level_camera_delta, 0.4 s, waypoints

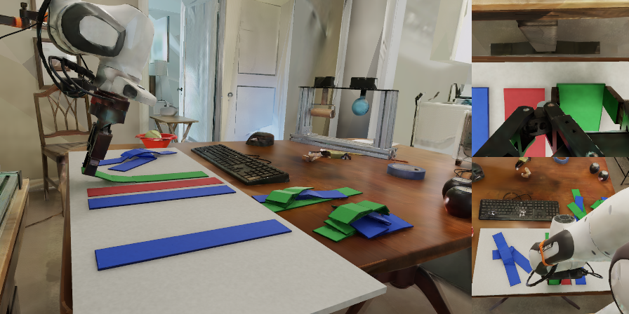R -309 192 672, -29 95 -14, -47 -1 88, 49. Camera 249, 1 22 98, 100 -5 0

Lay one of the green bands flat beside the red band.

R504510504500500499487
